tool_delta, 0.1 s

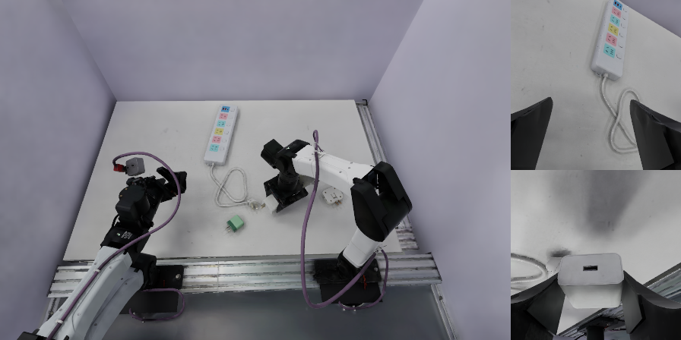R 80 790 343, 2 100 -3, 52 -3 -86, 56. L -253 705 387, 9 24 97, 87 -48 4, 87. Camera 857, 1 86 51, 100 -2 0

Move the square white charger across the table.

R479541517503498499459 L500500500
